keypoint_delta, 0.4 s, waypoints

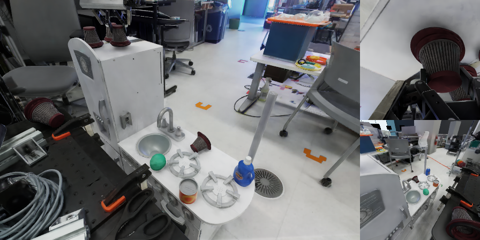R -246 147 813, -1 89 46, -100 0 -3, 50. Camera 595, 2 59 81, 100 -3 0

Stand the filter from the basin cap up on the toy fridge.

R501509499528499501472499500
